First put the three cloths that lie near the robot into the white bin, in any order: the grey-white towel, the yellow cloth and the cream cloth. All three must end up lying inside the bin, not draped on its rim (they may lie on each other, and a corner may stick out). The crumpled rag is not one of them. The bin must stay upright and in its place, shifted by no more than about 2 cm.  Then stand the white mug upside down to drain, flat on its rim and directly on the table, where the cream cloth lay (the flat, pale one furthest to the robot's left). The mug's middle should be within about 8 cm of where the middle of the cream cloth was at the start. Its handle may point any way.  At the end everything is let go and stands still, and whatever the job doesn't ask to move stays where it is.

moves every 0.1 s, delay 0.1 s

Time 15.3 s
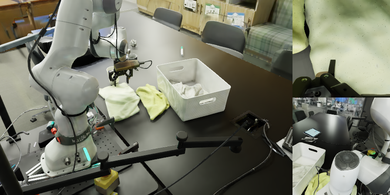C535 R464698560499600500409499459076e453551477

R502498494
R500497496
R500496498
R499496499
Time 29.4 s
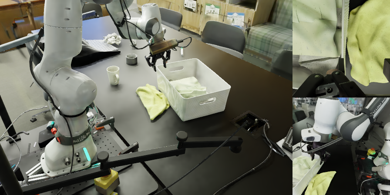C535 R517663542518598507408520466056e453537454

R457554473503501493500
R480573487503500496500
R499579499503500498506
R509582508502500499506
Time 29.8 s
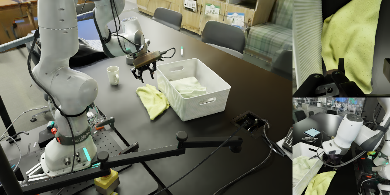C535 R504676532525597508409526466057e450536452

R510569513502500499505
R509554517
R506533519
R504517518502499498500
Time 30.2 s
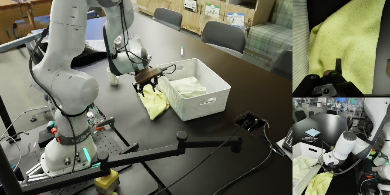C535 R505696531524597507409525467062e457544465

R503506516502499498500
R502501513502499498500
R501500511502499498500
R501501510
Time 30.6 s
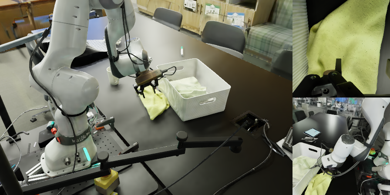C535 R506698533525597507409526467062e458547469

R500502509
R500503506
R500503503
R500502501
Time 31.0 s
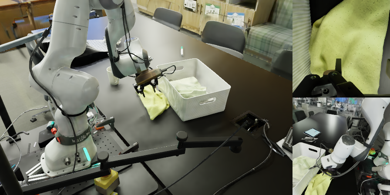C535 R506698535526596509410528467062e458547469

hold
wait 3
R503509501
R506520502
R509534503
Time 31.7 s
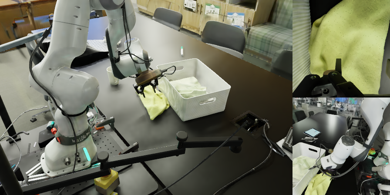C535 R507699535526596509410528467062e458549471

R512544505
R512545506
R511542507
R510534507
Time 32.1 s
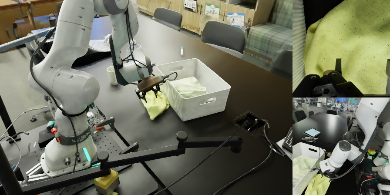C535 R509709535526596509410527467062e460555477

R508527507
R506517506
R504509504
R501506502
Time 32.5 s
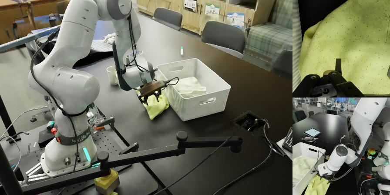C535 R512716537526596509410528467062e462562482

R499505501
R499505501500500501460
R499504501500500501460
R499504501500500501460
